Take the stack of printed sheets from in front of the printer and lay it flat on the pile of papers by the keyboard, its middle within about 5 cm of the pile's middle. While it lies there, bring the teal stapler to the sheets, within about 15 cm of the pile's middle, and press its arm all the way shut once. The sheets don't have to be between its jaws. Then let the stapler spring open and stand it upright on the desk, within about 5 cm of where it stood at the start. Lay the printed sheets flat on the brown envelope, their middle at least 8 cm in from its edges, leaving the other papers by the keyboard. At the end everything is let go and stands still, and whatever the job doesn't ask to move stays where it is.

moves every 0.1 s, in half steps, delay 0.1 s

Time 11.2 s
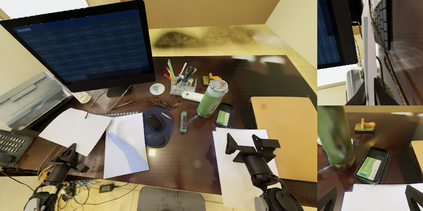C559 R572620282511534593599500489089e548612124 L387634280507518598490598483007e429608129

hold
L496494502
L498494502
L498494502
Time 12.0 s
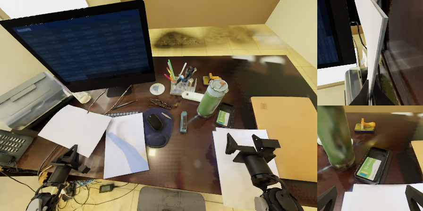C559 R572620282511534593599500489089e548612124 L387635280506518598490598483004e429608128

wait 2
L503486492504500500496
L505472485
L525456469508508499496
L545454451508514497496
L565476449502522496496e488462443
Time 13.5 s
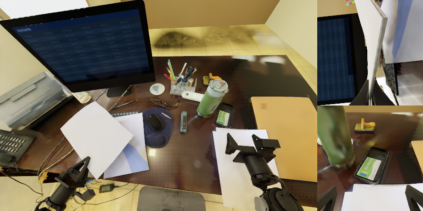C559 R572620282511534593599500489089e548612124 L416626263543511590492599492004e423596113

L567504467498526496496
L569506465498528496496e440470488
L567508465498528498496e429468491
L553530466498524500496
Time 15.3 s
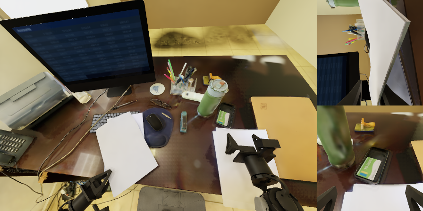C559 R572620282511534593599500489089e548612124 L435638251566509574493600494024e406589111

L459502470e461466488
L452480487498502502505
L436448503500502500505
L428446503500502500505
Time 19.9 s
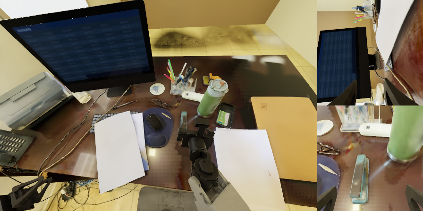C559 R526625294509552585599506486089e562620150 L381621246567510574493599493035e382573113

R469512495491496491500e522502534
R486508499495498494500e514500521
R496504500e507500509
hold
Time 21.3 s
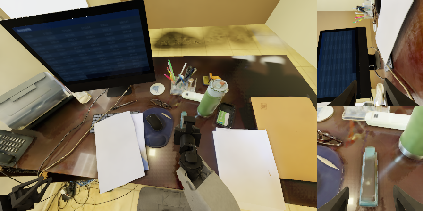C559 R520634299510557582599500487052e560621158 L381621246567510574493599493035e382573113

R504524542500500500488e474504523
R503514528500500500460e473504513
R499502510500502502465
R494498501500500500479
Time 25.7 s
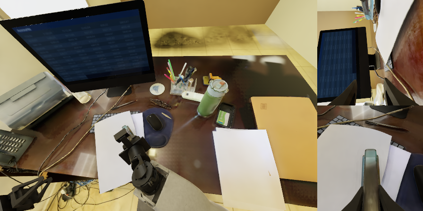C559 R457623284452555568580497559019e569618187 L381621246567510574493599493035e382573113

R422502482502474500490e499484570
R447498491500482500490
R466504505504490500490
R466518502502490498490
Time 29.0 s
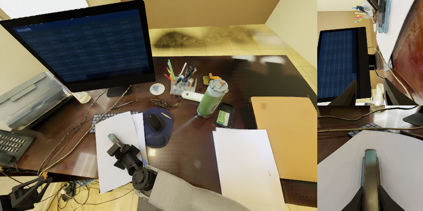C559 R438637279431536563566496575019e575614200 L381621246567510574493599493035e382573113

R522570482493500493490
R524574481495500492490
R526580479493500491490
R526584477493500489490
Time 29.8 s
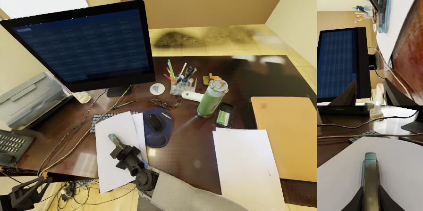C559 R438637280429526565567496575019e576614199 L381621246567510574493599493035e382573113

R528588477484500484490
R528588477484500482490
R528590477484502482490
R528590477484502482490
R528590477484500482490
R528590477484500482490
R524572479484500482490
R520554484484502482490
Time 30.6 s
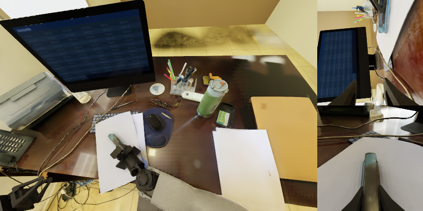C559 R438637280429526565567496574019e576614199 L381621246567510574493599493035e382573113

R515520488486502481490
R506488495486500485490
R502460502489504489490
R501434510493508495490
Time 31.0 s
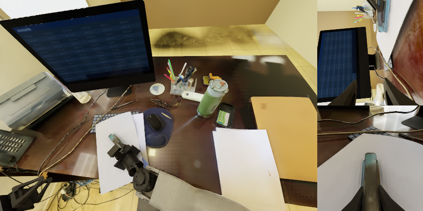C559 R439635279431535564567495574019e576614200 L381621246567510574493599493035e382573113

R517438512496522498490
R534446517496534502490
R535454504494538505490
R532466495490536505490
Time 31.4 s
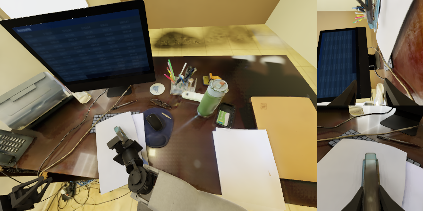C559 R447626284446540575579494560019e573615197 L381621246567510574493599493035e382573113

R542474500490534505490
R555474510494534505490e460522428
R541482508496524504490e463518435
R545490505496520504490
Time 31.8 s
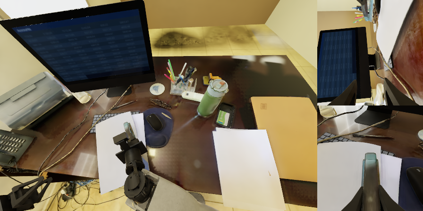C559 R458622287465543584592497540019e568619186 L381621246567510574493599493035e382573113

R546500501494516505490
R566498515496522502490e487508451
R552496515498518500490e484506461
R547500509496516500490
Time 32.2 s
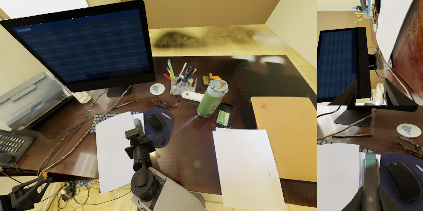C559 R470622290477544587596498526019e565620178 L381621246567510574493599493035e382573113

R538500502494514505490
R562494516496520504490
R552494515500516502490
R543496510498514502490e485504471
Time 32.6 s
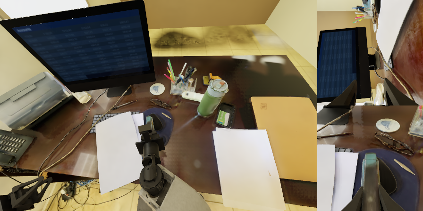C559 R480623293487547588599499515019e564621173 L381621246567510574493599493035e382573113

R553498511496518502490e470504461
R572500517496524502490
R541498506498514502490
R539498508498512502490e467502469
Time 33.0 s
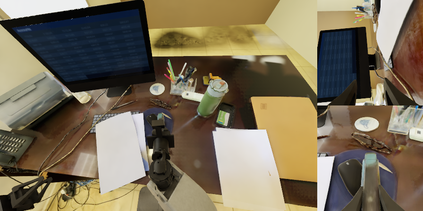C559 R492624296498548588600499502019e561621168 L381621246567510574493599493035e382573113

R554498515498516502490e454504463
R570504517498522502490
R535506504496512502490
R535512508498506502490e482500480
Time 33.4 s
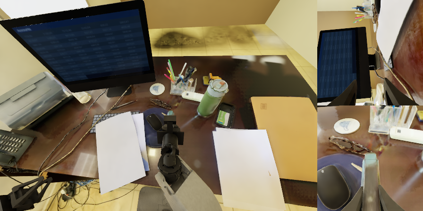C559 R504625300508549587600499492019e556622164 L381621246567510574493599493035e382573113

R550518515498504502490e486500477
R570528517498508500490
R541522506
R535530506e500498482
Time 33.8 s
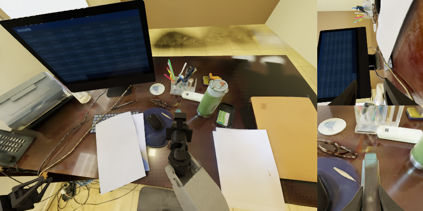C559 R514628303511550586599499487019e555622161 L381621246567510574493599493035e382573113

R541538512e504498481
R545538509
R518538500
R502536498
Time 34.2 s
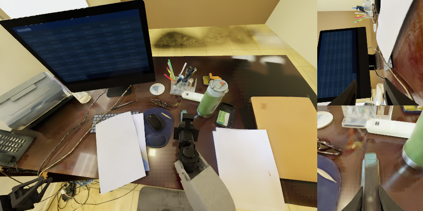C559 R521635305512551585599499487019e557621160 L381621246567510574493599493035e382573113

R498526498
R496510496e491500491
R498502496500498500527e489500493
R495502494500500502527
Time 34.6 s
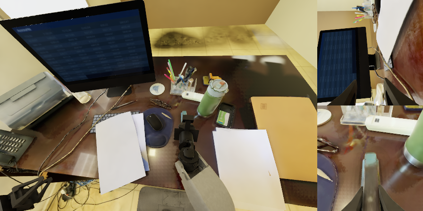C559 R522638306511549586599499487020e557621159 L381621246567510574493599493035e382573113

R496502496498500502524
R496502496498500502505
hold
hold
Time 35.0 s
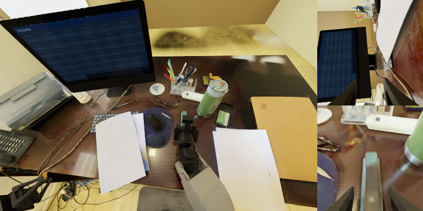C559 R521639305511550586599500488044e556621158 L381621246567510574493599493035e382573113

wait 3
R499484490
R496468478
R494442462
R493428450
R492418445500500500484
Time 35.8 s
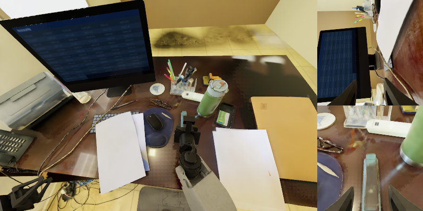C559 R521631300511550586599500487044e556621155 L381621246567510574493599493035e382573113

R492452465500500500484e497496474 Le500502500
R494486484500500500491e514498497 Le500502500
R500506498e529500511 Le500502500
Re540500516 Le500500500
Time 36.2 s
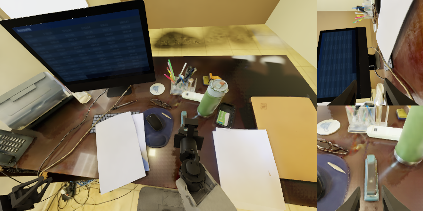C559 R519622294511550586599501487028e556620151 L381621246567510574493599493035e382573113

R502468484
R500468482
R497478486e495498488
R495504494e495500492
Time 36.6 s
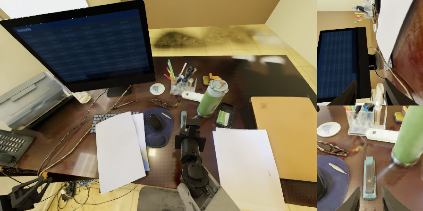C559 R520618292511549586599500487028e559620152 L381621246567510574493599493035e382573113

R496506496
R500504498
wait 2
R503502492504494496500
R506504483505488489500
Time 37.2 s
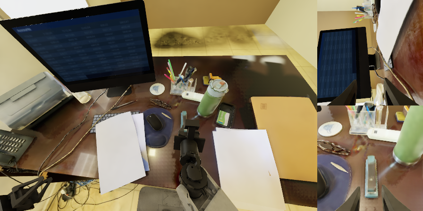C559 R519618292511549586599500488028e560620150 L381621246567510574493599493035e382573113

R515506470510478481500
R522504462513474474500e603472463
R523504453515470470506e619462462
R525510449513470471506
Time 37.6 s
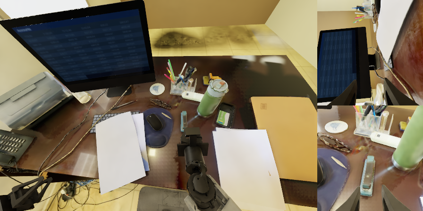C559 R522618287504542591599488501029e574617147 L381621246567510574493599493035e382573113

R519510450513468472507
R524504455515470472500e625444487
R518504464512478479500e595452490
R516506460512476477500e594448492
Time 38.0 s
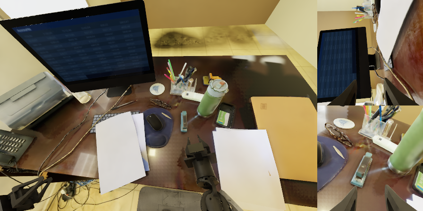C559 R525620280495534594595472516036e594609143 L381621246567510574493599493035e382573113

R518504458513472474500
R520506456513470472505
R521508454513470471505
R515508454513468471505
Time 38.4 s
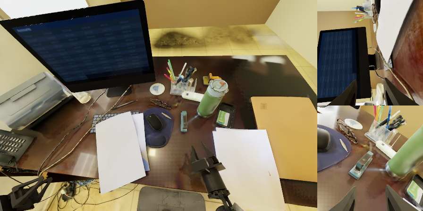C559 R528620273483527595585455528039e612598143 L381621246567510574493599493035e382573113

R511508455513468472500
R508508459513470472500
R504506461515472472500
R498508462513470472500
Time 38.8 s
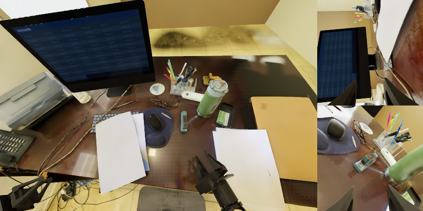C559 R529622264468522592568437539042e626585144 L381621246567510574493599493035e382573113

R496508466513470474500
R491510471515472474500
R485510473515472472500
R473512473513472472500
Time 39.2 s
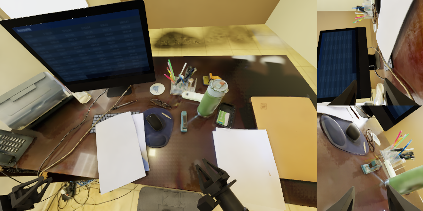C559 R527623257453520586546423543042e633578147 L381621246567510574493599493035e382573113

R467508477515472474500
R458512482515472474500
R448514485513472474500
R436512488514472476500
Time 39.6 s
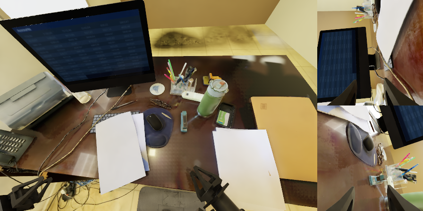C559 R519627251440523577521412542042e635577150 L381621246567510574493599493035e382573113

R429508493516472478500
R452502499511482487500
R452502501511484487494
R437510492512478481494
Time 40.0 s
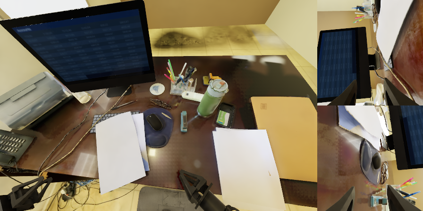C559 R508629249432526568502407537041e632582155 L381621246567510574493599493035e382573113

R449510495509484485500
R446500500511484489500
R439508494512478481500
R453508497509482485500
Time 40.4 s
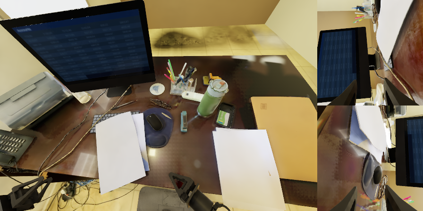C559 R498632247427530561485406529036e628587159 L381621246567510574493599493035e382573113

R450498499509484489494
R449504495511482487494
R449510495510482485500
R466500500505490493500
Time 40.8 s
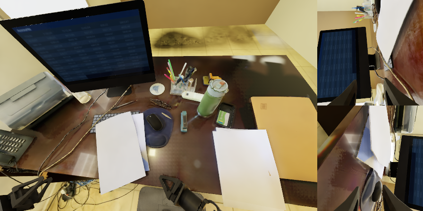C559 R489634245423535553472406521030e624592164 L381621246567510574493599493035e382573113

R474498501505492493500
R476502497505490491500
R476504497505490493500
R476500498504492496500
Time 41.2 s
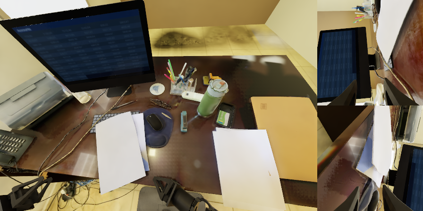C559 R483635245422538550466407516030e621595167 L381621246567510574493599493035e382573113

R480502500504494496500
R482502498504494496500
R484502498504494496500
R483502496503494494500
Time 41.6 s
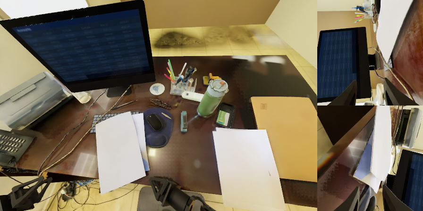C559 R480635244421539547462408512030e619596170 L381621246567510574493599493035e382573113

R486500497502496496500
R490498499
R496498500
hold
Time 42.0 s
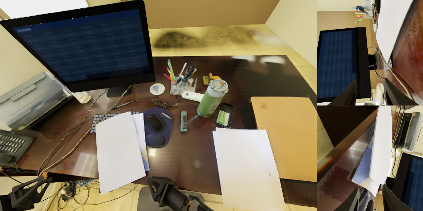C559 R478636244421540546460409511030e618597171 L381621246567510574493599493035e382573113

hold
R496508502494502503500
R492516505488504505500
R483520510484506506500
R475518515484508506500
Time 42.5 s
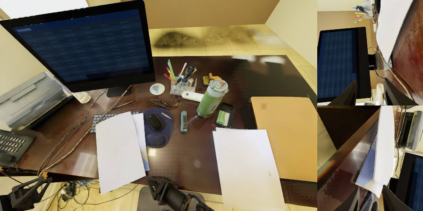C559 R477638244421541545461409516030e616599171 L381621246567510574493599493035e382573113

R471508515492506505500
R469502515
R473502515
R474500517
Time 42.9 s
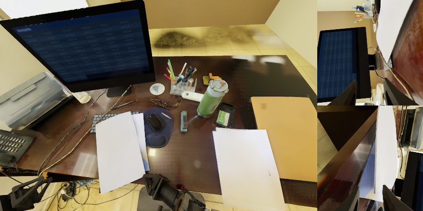C559 R472640247421542545464409521030e611603172 L381621246567510574493599493035e382573113

R472498519
R472498519
R483494512504498504493
R492490505509498505493
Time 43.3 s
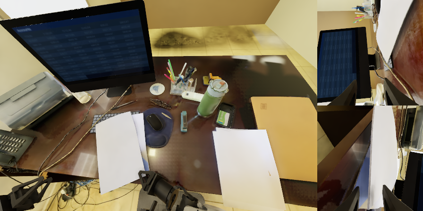C559 R467640250421541545464409521029e607605175 L381621246567510574493599493035e382573113

R500488502517498508489
R506492499519496510493
R508494497521496512489
R508496497521496512493
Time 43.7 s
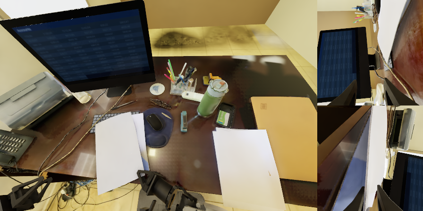C559 R466637251417530548471405509014e607605175 L381621246567510574493599493035e382573113

R506500495511498507487
R504504496502500500491
hold
hold
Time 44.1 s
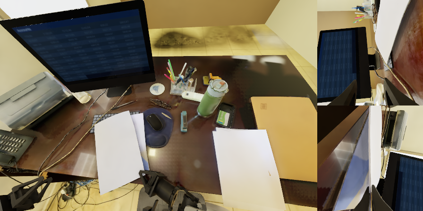C559 R467637251416524548474404502002e608605174 L381621246567510574493599493035e382573113

R500496498
R502482500502500504498
R504468502503500506498
R509446507505500510498
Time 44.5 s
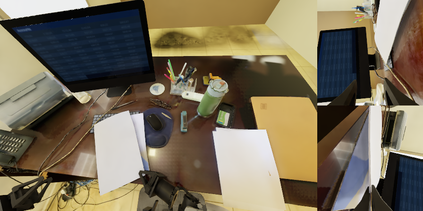C559 R467636250416523548474403502002e608604174 L381621246567510574493599493035e382573113

R513432513507500511498
R511452513505500508498
R507482507
R502498504
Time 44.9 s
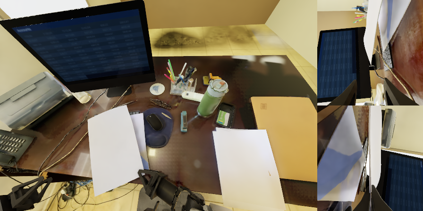C559 R468627251414517549480402499002e610603174 L381621246567510574493599493035e382573113

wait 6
Re487510475
Re473520451
R497502494e463526431
R486506479e454528428
